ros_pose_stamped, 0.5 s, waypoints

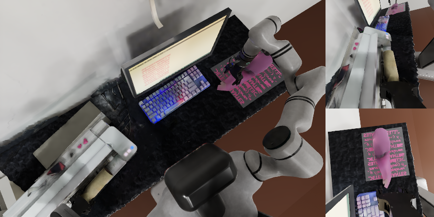R 295 -440 113, 0 1 -100, -99 12 0, 63. L 216 345 88, 36 -44 -82, -93 -25 -28, 43. Camera 127 49 934, 25 -17 -95, -55 -83 0
right_pose: {position: {x: 0.2954, y: -0.4395, z: 0.1129}, orientation: {x: -0.663, y: 0.748, z: 0.003, w: 0.003}}
right_gripper: {position: 0.0634}
left_pose: {position: {x: 0.2160, y: 0.3447, z: 0.0882}, orientation: {x: 0.734, y: -0.611, z: 0.293, w: 0.055}}
left_gripper: {position: 0.0430}

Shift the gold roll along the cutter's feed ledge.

right_pose: {position: {x: 0.2955, y: -0.4394, z: 0.1127}, orientation: {x: -0.664, y: 0.748, z: 0.003, w: 0.003}}
right_gripper: {position: 0.0642}
left_pose: {position: {x: 0.2170, y: 0.3436, z: 0.0788}, orientation: {x: 0.732, y: -0.612, z: 0.294, w: 0.056}}
left_gripper: {position: 0.0000}
